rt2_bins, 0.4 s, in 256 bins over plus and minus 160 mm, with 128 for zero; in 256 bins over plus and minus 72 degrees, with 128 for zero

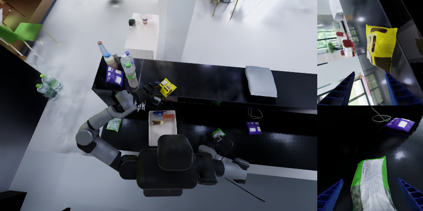R 222 -503 68, 56 -72 -41, -79 -61 0, 102. L 500 46 488, 59 -63 -50, -35 36 -86, 61. Camera 54 54 1281, 36 -2 -93, -1 -100 1

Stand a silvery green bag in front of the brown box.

0 128 128 113 128 128 128 0 128 128 128 128 128 128 104
